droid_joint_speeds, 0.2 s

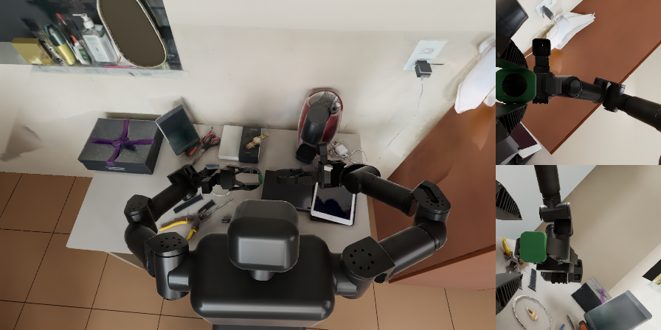R joints -78 -64 103 -106 -102 10 54, 375 -60 182, -9 100 0, 71 6 -70, 59. L joints -46 43 -74 -74 24 -67 -30, 370 11 182, -10 -98 18, -70 -6 -71, 41. Camera -119 14 1174, 48 3 -88, 3 -100 -2

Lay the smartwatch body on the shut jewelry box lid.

[0.01, 0.17, -0.02, -0.04, -0.07, -0.05, -0.21, 0.37, 0.00, 0.00, 0.00, 0.00, 0.00, 0.00, 0.00, 0.68]
